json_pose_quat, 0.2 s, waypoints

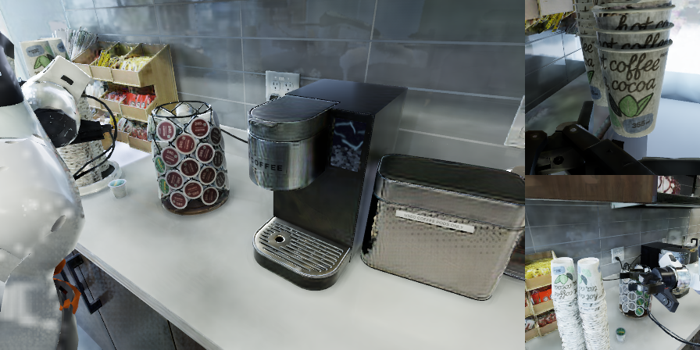R 442 283 349, 35 94 7, -94 34 6, 88. Camera 175 -558 474, 70 53 -48, 59 -80 -2
{"arm": {"position": [0.442, 0.283, 0.349], "rotation": [0.588, -0.373, 0.571, 0.435], "gripper": 0.088}}

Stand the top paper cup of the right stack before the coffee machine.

{"arm": {"position": [0.449, 0.296, 0.356], "rotation": [0.608, -0.378, 0.537, 0.446]}}
